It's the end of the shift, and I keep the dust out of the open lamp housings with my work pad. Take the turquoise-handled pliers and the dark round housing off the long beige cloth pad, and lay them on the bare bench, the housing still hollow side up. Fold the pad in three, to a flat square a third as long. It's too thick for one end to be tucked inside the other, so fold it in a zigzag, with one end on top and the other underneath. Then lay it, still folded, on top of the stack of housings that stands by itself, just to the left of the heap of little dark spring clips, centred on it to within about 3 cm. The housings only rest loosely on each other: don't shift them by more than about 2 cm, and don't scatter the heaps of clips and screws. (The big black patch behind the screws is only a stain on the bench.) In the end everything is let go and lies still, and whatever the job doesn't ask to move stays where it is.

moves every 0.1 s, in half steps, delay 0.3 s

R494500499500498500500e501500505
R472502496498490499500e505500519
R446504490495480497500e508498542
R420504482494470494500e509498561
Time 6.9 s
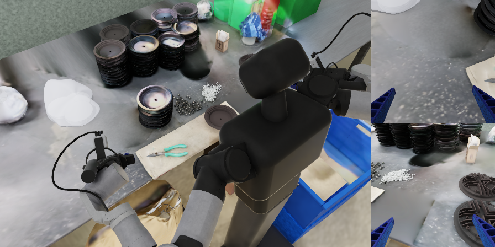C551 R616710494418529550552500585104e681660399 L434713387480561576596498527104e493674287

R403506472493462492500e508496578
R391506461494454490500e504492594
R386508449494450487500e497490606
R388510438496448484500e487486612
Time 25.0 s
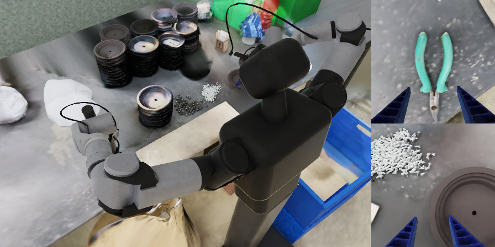C551 R565729503460589523549500587043e646638469 L434733381501600509599500488063e465645324

R496502491496504500500e497498501
R489506466486512497500e480490507
R484512436473520491500e458480513
R480514410465526485500e440474516
R482512398464530479500e429472515
R491510391466532476500e427474511
R498506400471530474500e432478507
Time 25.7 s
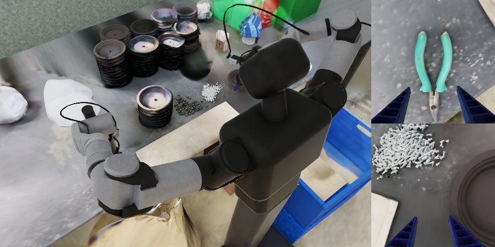C551 R561732487470595508565514575043e637634471 L434733381501600509599500488063e465645324

R501502418478522478500e444484505
R501500450487512486500e465492501
R501500482496504495500e486496501
hold
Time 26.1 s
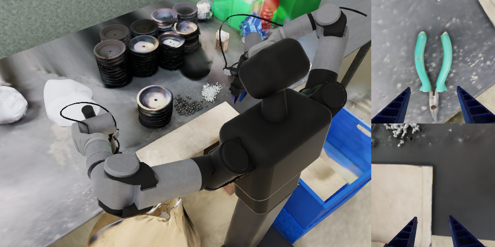C551 R561733468486599494580515558043e626631472 L434733381501600509599500488063e465645324

hold
hold
hold
R500508500500500500492
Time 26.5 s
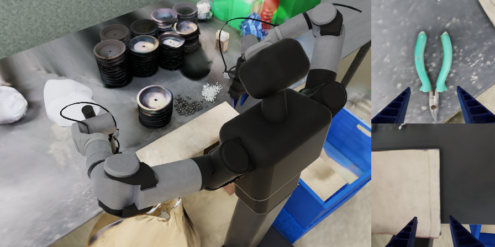C551 R561733466488599492581514556043e623630473 L434733381501600509599500488063e465645324

R500514500500500500492
R504516500
R504514500
R503514499e481486494
R503512499e479482493
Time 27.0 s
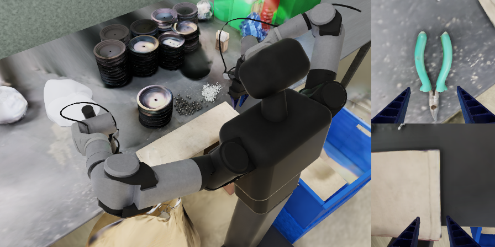C551 R561735466488599492582515556036e622630473 L434733381501600509599500488063e465645324

R503508502
R503508499
R503510499
R503510499499498497500e482490495
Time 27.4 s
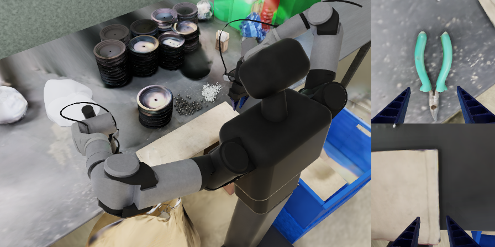C551 R561737466488599492582514556036e620628472 L434733381501600509599500488063e465645324

R503508499e481486494
R500506504
R501506503
R502506501
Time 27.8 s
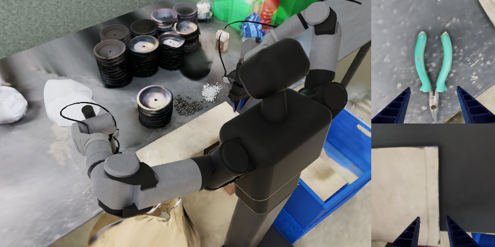C551 R561739466489599492581514557036e618627471 L434733381501600509599500488063e465645324

R502508501
R502510501e484488491
R503510499e481484489
R502506504
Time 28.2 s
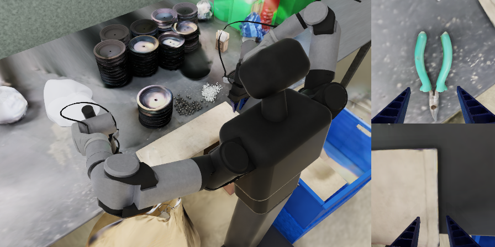C551 R561740466489599492581514557036e616626471 L434733381501600509599500488063e465645324

R502506501
R502504501
hold
hold
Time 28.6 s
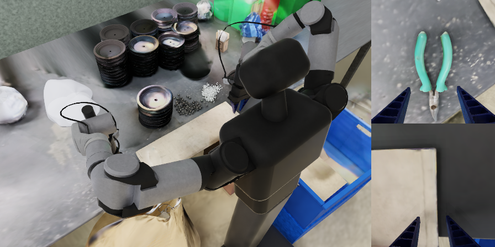C551 R561741466489599492581514557036e614625470 L434733381501600509599500488063e465645324

hold
R502502501500498500464
R500500500500498500464
R500500500500500500480
R500500500500500500491
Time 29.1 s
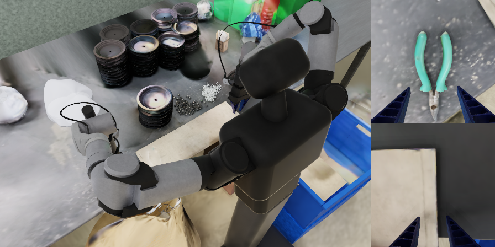C551 R562742466489599492581514557020e614625470 L434733381501600509599500488063e465645324

R500500500502500501492
R500500500502500501492
hold
hold
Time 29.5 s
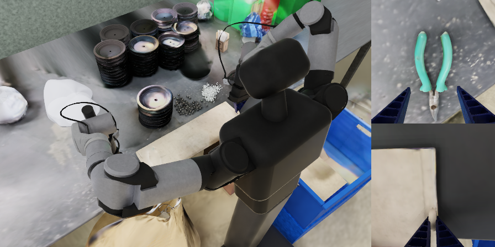C551 R562742466489599492581514557009e614625470 L434733381501600509599500488063e465645324

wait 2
R506492506 L503500499501496498486
R514484512 L504500500504494498486
R517482514 L507500500505496496493
R516482516 L506498501505494496500
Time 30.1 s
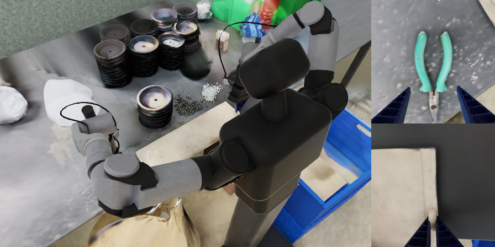C551 R562741466488599492581514557009e615625470 L434733381501600509599500489057e465645324

R516482516 L504498500505494496500
R514484515 L504498500505494496500
R517490514 L502500501504494498500
R521494516e519498495 L502500501505494499500
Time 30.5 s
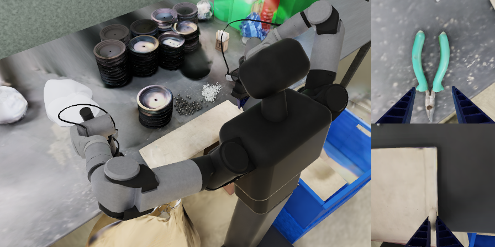C551 R566737469488599492581514557009e621625469 L436733381504599512600497493050e466645322

R524494518e519498495 L504498500506494497500
R524494518 L507498500505494496500
R522494517 L506498501505494496500
R521494516 L506500501505494496500
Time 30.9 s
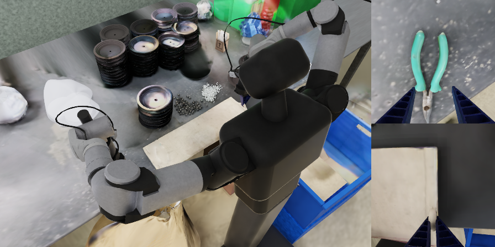C551 R570735472488599492581514557009e626625469 L436733380505599515600495496050e466646320

R512484511499500502492 L504500500505494496500
R507476508 L506500501505494496500
R503472506498500503492 L505500499505494496500
R502472504 L507500500505492496500
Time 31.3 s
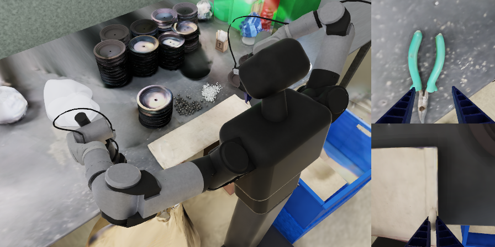C551 R574733475488599492581515557009e631626468 L437732380507598518600493500050e467646318

R502472504498500503492 L507500500505492496500
R496472500 L507500500505494496500
R489474496498500503492 L505500499505494496500
R485472494 L505500499505494496500
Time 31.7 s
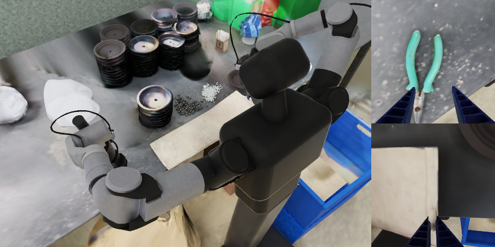C551 R575728476486599490580517557009e635626467 L438732380509597521599490504050e468647316

R488472493498500503492 L505502499505494496500
R486472492497500505492 L507502500505494496500
R487476495 L505502499502494497500
R487476495 L505500499502494497500
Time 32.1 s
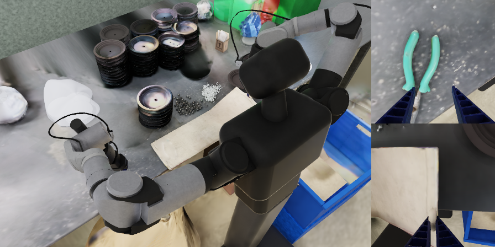C551 R573723474485598488580519557009e637626466 L439732380510596525599488507050e469648314

R488474493500500504492 L507500500505494496500
R488472493 L507500500505494496500
R486472492498500503492 L505500499505494496500
R486472492498498503492 L505500499505494496500
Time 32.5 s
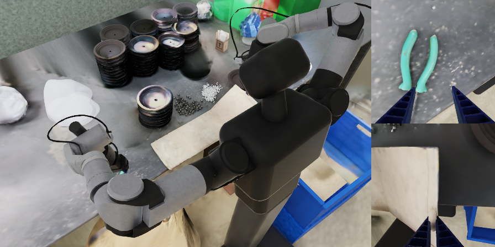C551 R571718473482598487580522556009e638625465 L440732380511595528598485510050e470648313

R488476493 L505502499504494498500
R488476493498500503492 L507502500502494497500
R486476492 L505500499503494495500
R486476492498500503492 L505500499505494496500
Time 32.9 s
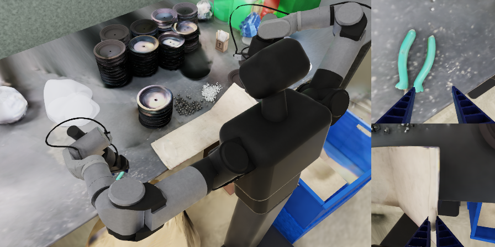C551 R568712471480597485579525556009e638625464 L441731380512594531597482514050e471649310

R484474491 L505502496505494496500
R484474491498498503492 L506502497505494496500
R486476492 L505500499504494498500
R486478492500500504492 L507500500502494497500
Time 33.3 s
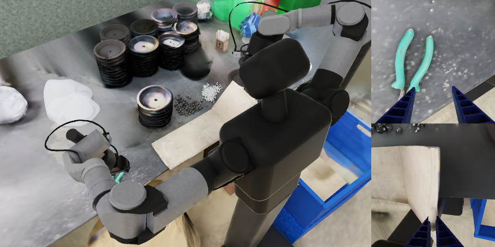C551 R566707469478596483578528556009e638624463 L443731379514593535596479517050e472650309

R484478488 L504500500505494496500
R484478488498500503492 L504500500505494496500
R484476488 L505500499505494496500
R484476488499498502492 L507500500505494496500
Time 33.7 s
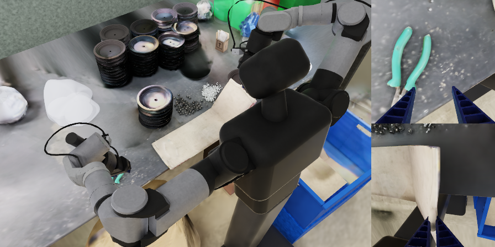C551 R563703467476595482578530556009e637622462 L444731379514592538595477520050e473651307

R485478489 L505500499502494497500
R485480489498500503492 L505500499502494497500
R484478488 L505500499505494496500
R484478488498498503492 L504500500505494496500
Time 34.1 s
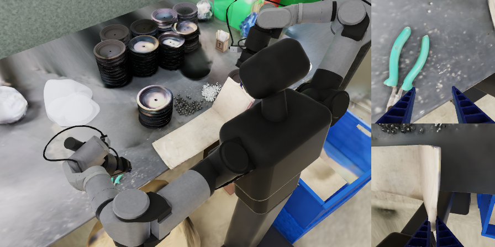C551 R560698464474595481577532556009e636621462 L445731379515590540594474523050e474652305

R484476488 L505500499505494496500
R484478488499500502492 L507500500505494496500
R484480488498500503492 L505502499505494496500
R485480489 L505500499505494496500
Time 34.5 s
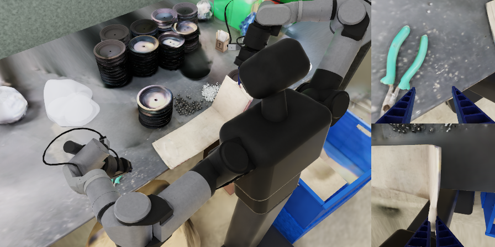C551 R557694462473594479576534555009e635620461 L445730379516589543592471525050e475652303

R485478487499498502492 L505500499504494498500
R483476486498498503492 L506500501504494498500
R484476488 L504500500505494496500
R484478488499500502492 L505500499503494495500
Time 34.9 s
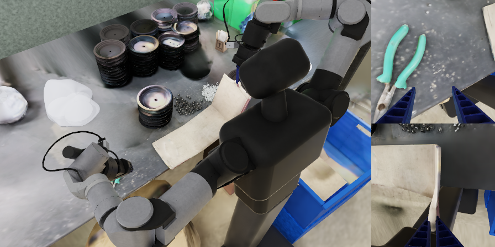C551 R554690460471593478575536555009e633619460 L447730379516587547591468528050e477653301

R484480488498500503492 L504500498502494497500
R485478487 L504500500505494496500
R485478487499498502492e489484487 L504498500505494496500
R483478486498498503492e489484487 L505500499505494496500
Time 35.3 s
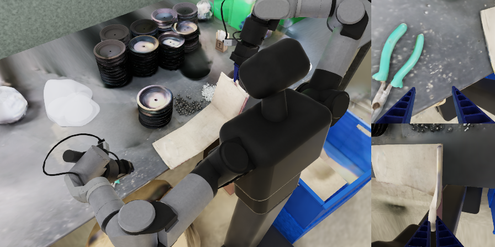C551 R551686457469592477574539555009e631617459 L448730378516586549589466530050e478654300

R484478491 L507500500505494496500
R483478490498500503492 L505500499505494496500
R484480488 L504500500504494498500
R486480488 L504500500504494498500
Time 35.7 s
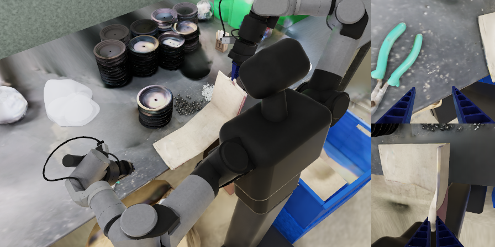C551 R547682455468591475573540555009e629615458 L449730378516583553587463532050e480655298

R485478487500500504492 L505500499503496495500
R481478485 L505500499503494495500
R480478486498498503492 L504500498504494498500
R482478487 L505500499505494496500
